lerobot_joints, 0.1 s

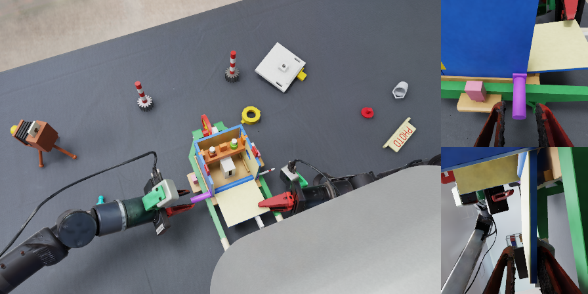R joints -14 125 -60 -49 17 97, 273 -75 96, 26 96 -5, -23 1 -97, 15. L joints -10 131 -69 -23 27 61, 359 78 100, -2 -88 -48, -100 2 0, 24. Camera 169 79 783, 37 -16 -91, -40 -92 0
{"right_j1.pos": -13.8, "right_j2.pos": 125.2, "right_j3.pos": -59.8, "right_j4.pos": -48.7, "right_j5.pos": 16.7, "right_j6.pos": 97.4, "right_grip.pos": 16, "left_j1.pos": -10.4, "left_j2.pos": 131.5, "left_j3.pos": -68.5, "left_j4.pos": -23.0, "left_j5.pos": 26.6, "left_j6.pos": 61.3, "left_grip.pos": 25}

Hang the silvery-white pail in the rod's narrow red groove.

{"right_j1.pos": -14.2, "right_j2.pos": 123.7, "right_j3.pos": -59.4, "right_j4.pos": -50.6, "right_j5.pos": 17.4, "right_j6.pos": 99.1, "right_grip.pos": 16, "left_j1.pos": -11.1, "left_j2.pos": 130.4, "left_j3.pos": -68.1, "left_j4.pos": -24.1, "left_j5.pos": 27.4, "left_j6.pos": 62.4, "left_grip.pos": 26}
